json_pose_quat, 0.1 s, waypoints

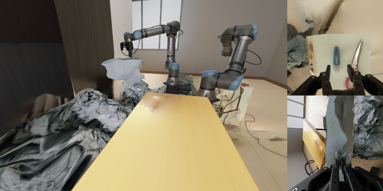R 464 -318 860, 12 70 -71, -12 -70 -71, 10. L -715 35 634, -8 0 -100, -67 74 5, 48. Camera 874 908 975, -37 -85 -38, -91 40 0
{"right": {"position": [0.464, -0.318, 0.860], "rotation": [0.382, -0.920, 0.078, -0.033], "gripper": 0.010}, "left": {"position": [-0.715, 0.035, 0.634], "rotation": [0.040, 0.357, -0.933, -0.013], "gripper": 0.048}}

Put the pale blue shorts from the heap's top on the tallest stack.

{"right": {"position": [0.438, -0.394, 0.861], "rotation": [0.377, -0.909, 0.162, -0.068], "gripper": 0.000}, "left": {"rotation": [0.039, 0.352, -0.935, -0.013]}}
